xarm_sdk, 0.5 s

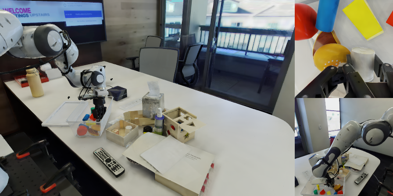R 580 238 29, -27 -21 -94, 86 39 -34, 38. Camera 41 -599 649, 69 58 -43, 64 -77 -1
arm.set_servo_cartesian([580.3, 238.4, 29.0, -160.1, 4.4, 116.1])
arm.set_gripper_position(370)

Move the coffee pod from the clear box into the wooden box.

arm.set_servo_cartesian([578.7, 237.5, 29.0, -159.7, 4.5, 116.1])
arm.set_gripper_position(0)
